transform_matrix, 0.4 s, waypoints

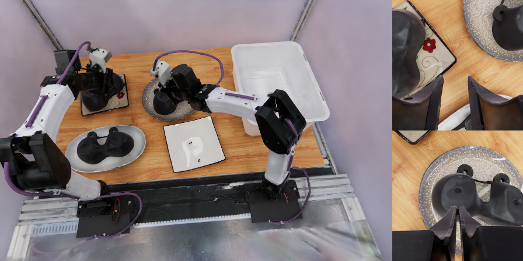R 381 59 157, 62 63 -47, 76 -63 17, 6. L 400 265 187, 66 -38 -65, -50 -87 1, 29. Camera -166 -18 847, 47 -3 -88, -8 -100 -1
right matrix: 0.189 0.761 0.620 0.381 0.461 -0.627 0.628 0.059 0.867 0.167 -0.469 0.157; gripper: 0.006
left matrix: 0.568 -0.498 0.655 0.400 -0.319 -0.867 -0.383 0.265 0.759 0.009 -0.651 0.187; gripper: 0.029

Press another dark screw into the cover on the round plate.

right matrix: 0.189 0.761 0.620 0.402 0.468 -0.625 0.625 0.083 0.863 0.172 -0.475 0.154; gripper: 0.000
left matrix: 0.569 -0.498 0.654 0.400 -0.319 -0.867 -0.383 0.265 0.758 0.009 -0.652 0.187; gripper: 0.030
